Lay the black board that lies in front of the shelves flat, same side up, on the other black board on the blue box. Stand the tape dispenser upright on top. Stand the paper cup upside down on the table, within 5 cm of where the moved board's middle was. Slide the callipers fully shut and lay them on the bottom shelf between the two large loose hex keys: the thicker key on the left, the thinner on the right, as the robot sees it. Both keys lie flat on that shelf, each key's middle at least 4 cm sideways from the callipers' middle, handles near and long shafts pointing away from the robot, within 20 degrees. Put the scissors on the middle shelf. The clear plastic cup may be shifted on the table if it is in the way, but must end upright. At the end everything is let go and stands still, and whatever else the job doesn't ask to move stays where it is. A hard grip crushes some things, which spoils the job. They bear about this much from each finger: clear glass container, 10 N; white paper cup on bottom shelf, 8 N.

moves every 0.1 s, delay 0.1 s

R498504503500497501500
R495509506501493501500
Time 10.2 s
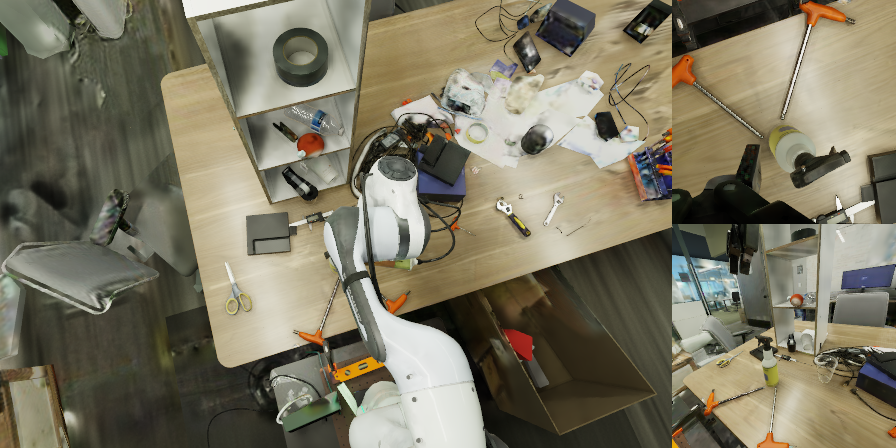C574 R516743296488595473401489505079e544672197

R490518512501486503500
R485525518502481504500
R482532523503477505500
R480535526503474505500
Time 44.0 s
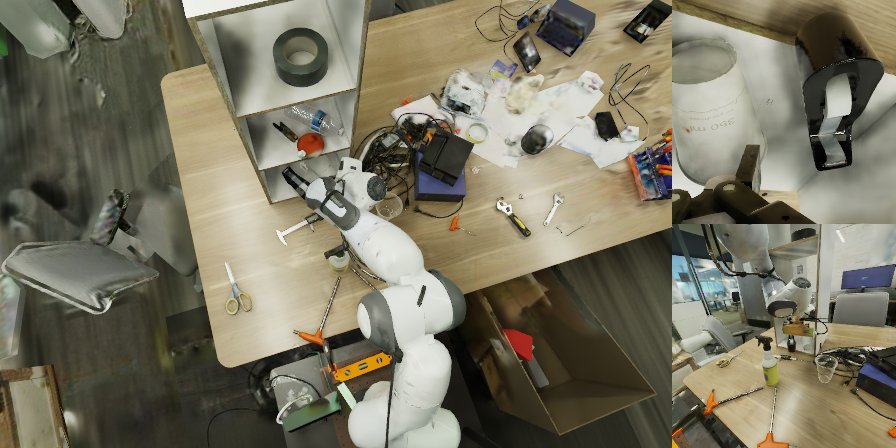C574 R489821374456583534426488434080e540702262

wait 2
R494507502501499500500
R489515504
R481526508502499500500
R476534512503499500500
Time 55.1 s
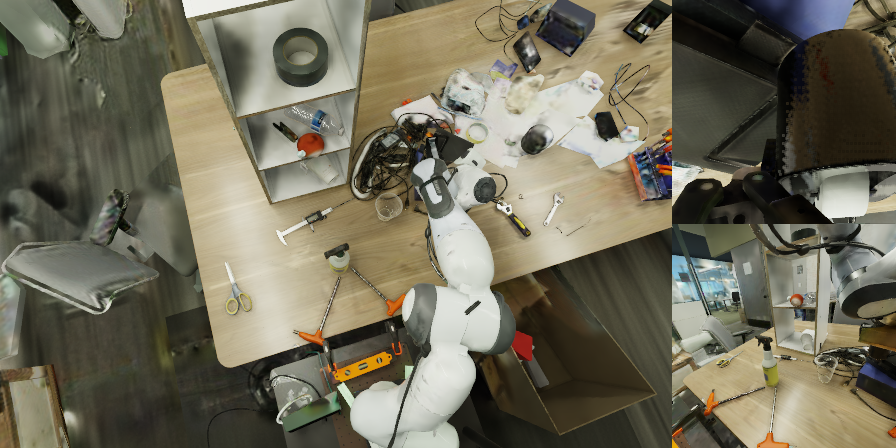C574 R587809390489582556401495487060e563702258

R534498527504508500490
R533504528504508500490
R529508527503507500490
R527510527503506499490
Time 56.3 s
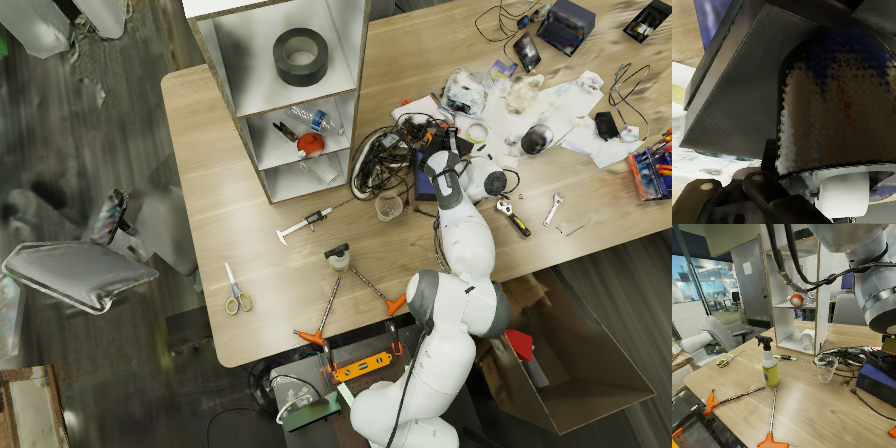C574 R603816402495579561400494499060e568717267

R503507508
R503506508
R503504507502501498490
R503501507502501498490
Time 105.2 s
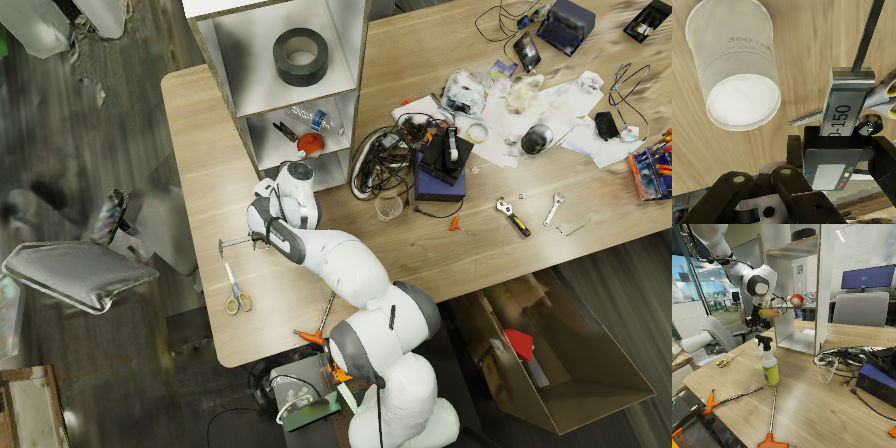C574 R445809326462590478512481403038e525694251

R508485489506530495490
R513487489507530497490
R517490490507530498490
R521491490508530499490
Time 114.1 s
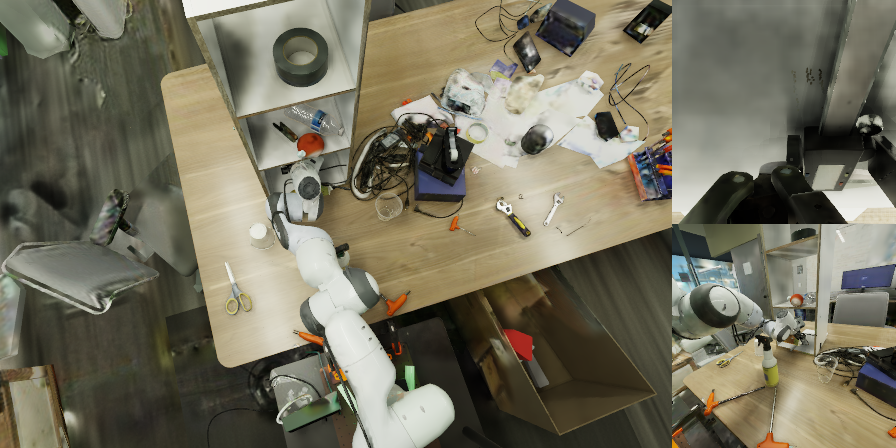C574 R467852412484577562403500475038e506763270

R508501504
R503501502
hold
R497500499
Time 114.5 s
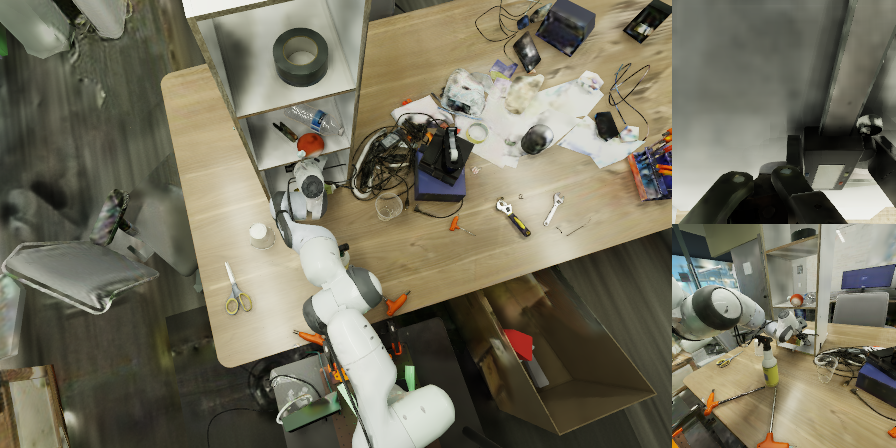C574 R471852414485577562403501476038e507764271

R497501498
R498500498
hold
hold
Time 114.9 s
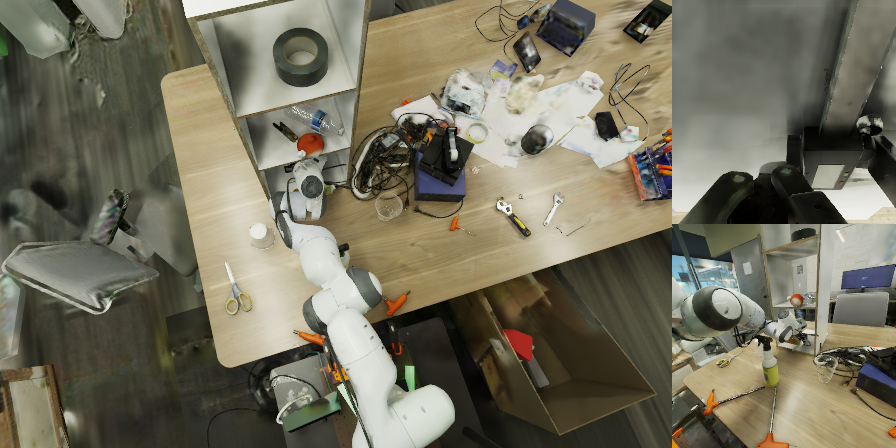C574 R470852414485577562403500476038e507765271

hold
hold
R500500500500500500518
R500500500500500500518
R500500500500500500518
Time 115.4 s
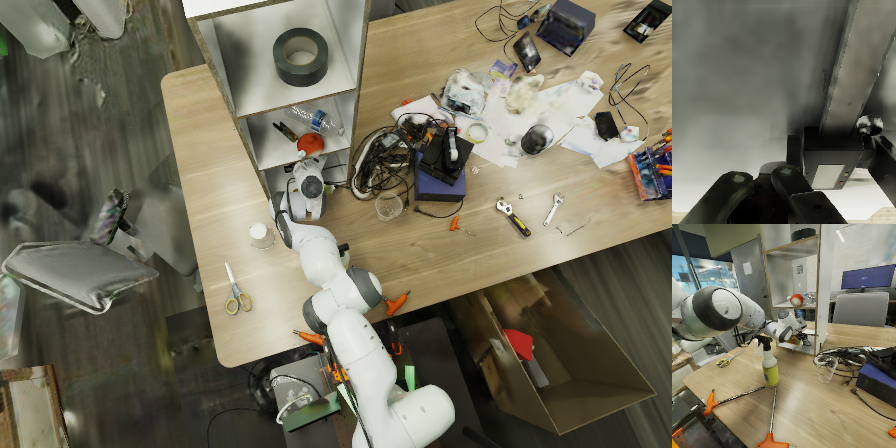C574 R470852414485577562403500476041e507765271

R500500500500500500512
R501499500
hold
hold
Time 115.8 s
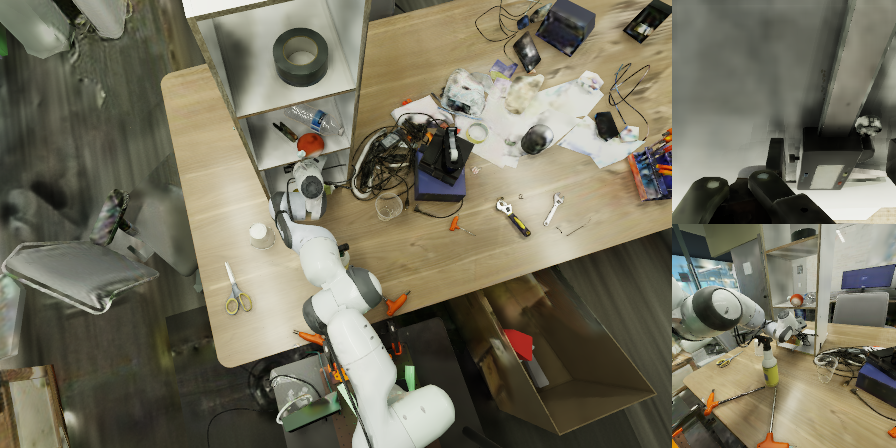C574 R470852414485577562403500476056e507764271

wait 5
R502493494
R504486488
R501481475
R499477462
R498481462
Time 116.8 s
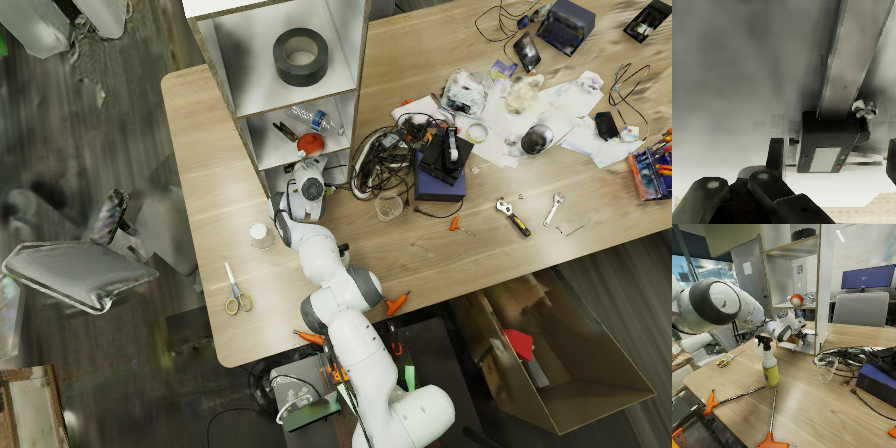C574 R470849413484575564403500476056e506758271

R494486454497500498500
R491491449497501498500
R489495444497501498500
R494498455497501498500
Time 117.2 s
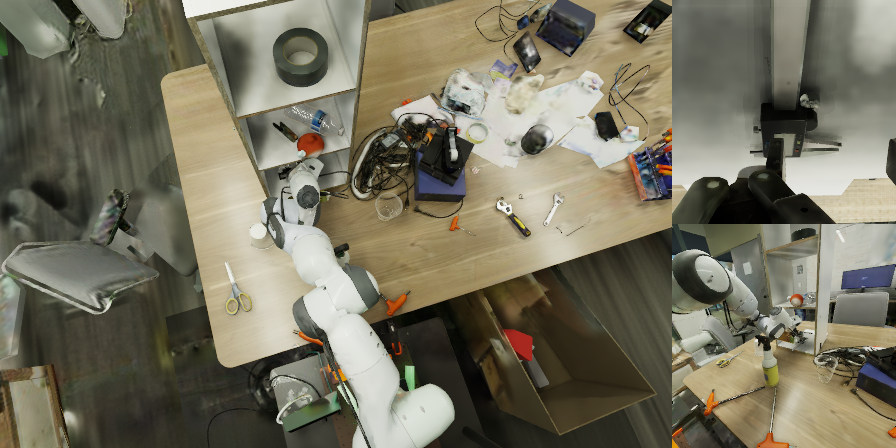C574 R465844403483575564403499476056e503745269

R502492455495502499491
R510485455493503500491
R514480453492503501493
R528468454488505503500
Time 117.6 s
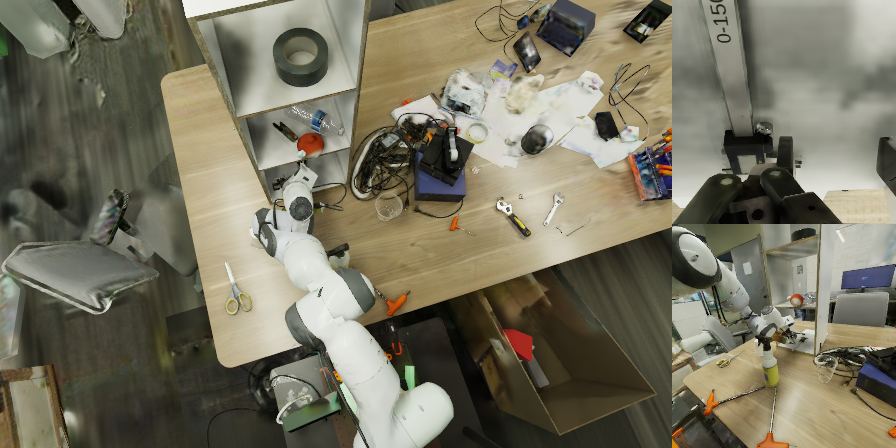C574 R462842392483577561403498477046e500734265

R542458455484506505500
R555453458480507507500
R563449460477508508500
R566448461475508509500
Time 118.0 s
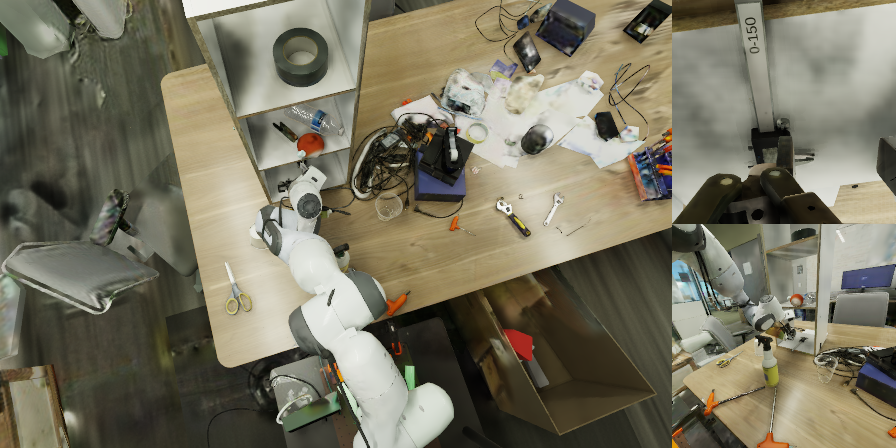C574 R470831384482583553402490482046e505718261

R565450461475509510500
R561452460476509510500
R559455460477509510500
R553463461480508508500
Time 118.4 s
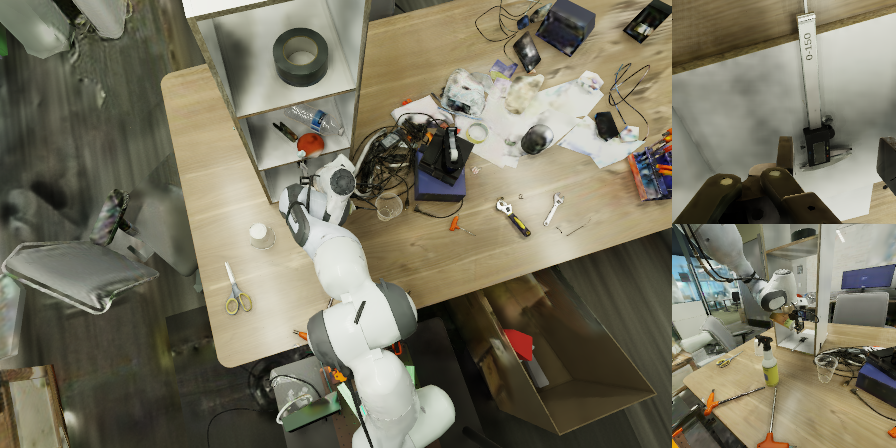C574 R488815376477591535403479492046e516701254

R547470462483506506500
R542476464484505505500
R528486471488504503500
R528488471490503503500
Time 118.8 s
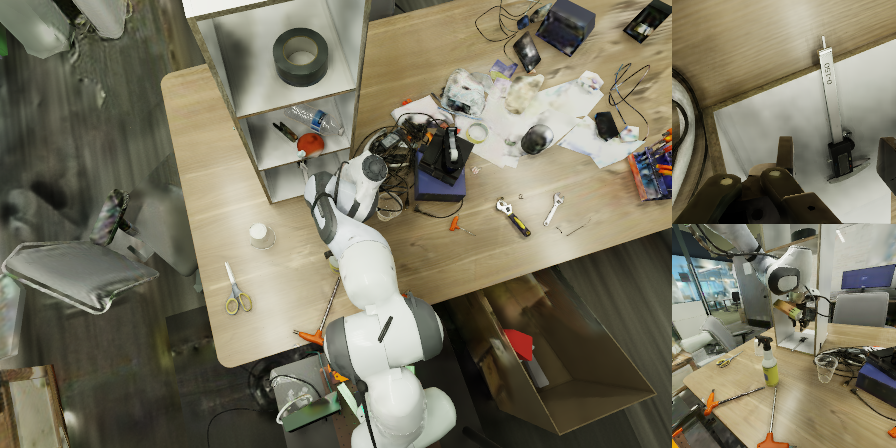C574 R502805368472594522404472499046e525692248

R530489468491502503500
R536488464490501503500
R530489471492500502500
R530490468494498502500
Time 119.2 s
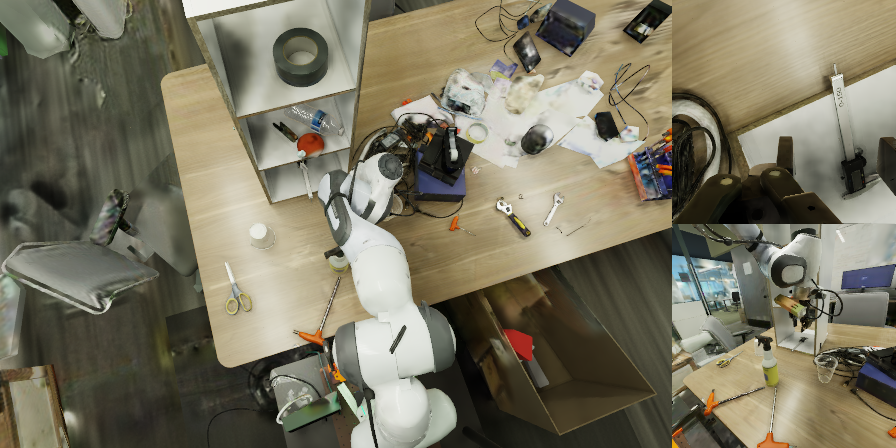C574 R509802361470594515405470502046e529688244

R530492464495496501500
R533495458495495501500
R526496465496496501500
R526498463497495501500
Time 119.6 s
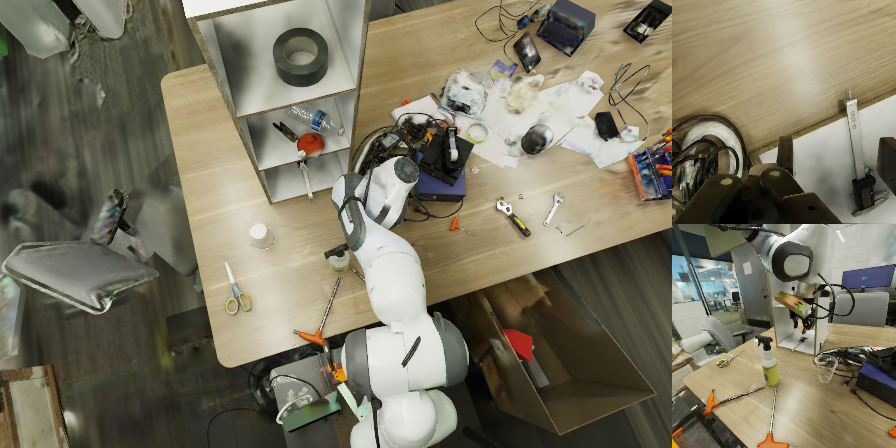C574 R517800354470595511405470499046e533684240

R526501459499493500500
R529504454499492500500
R523502463500494500500
R523504463502494500500
